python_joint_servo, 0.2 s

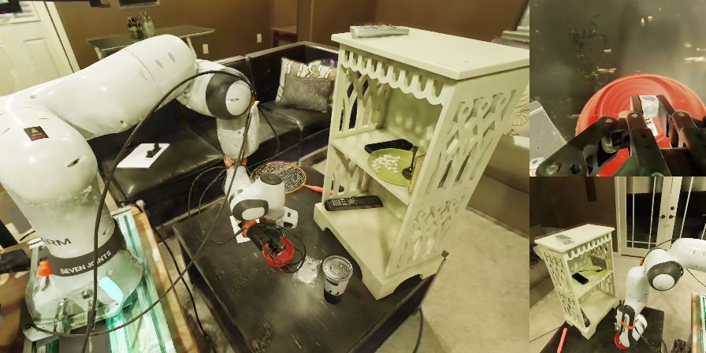R joints 18 76 -1 -104 30 180 -17, 467 107 41, -1 0 -100, -9 100 0, 16. Camera 114 -496 895, 40 71 -58, 86 -51 -4
arm.servo_j([0.313, 1.323, -0.020, -1.822, 0.523, 3.144, -0.298])
arm.gripper.move(0.016)

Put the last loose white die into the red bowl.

arm.servo_j([0.308, 1.373, -0.027, -1.763, 0.515, 3.134, -0.304])
arm.gripper.move(0.000)
